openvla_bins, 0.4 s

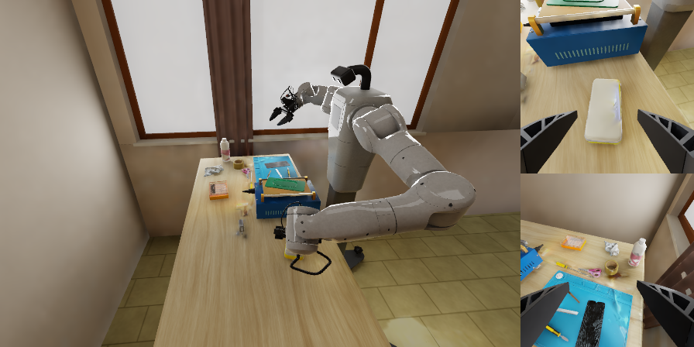R 88 -296 1331, -75 66 -2, -43 -47 77, 89. L 127 215 786, 11 32 94, 99 7 -13, 90. Camera 663, 0 -87 -49

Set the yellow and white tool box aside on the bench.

128 128 128 128 128 128 254 128 150 167 126 138 133 255
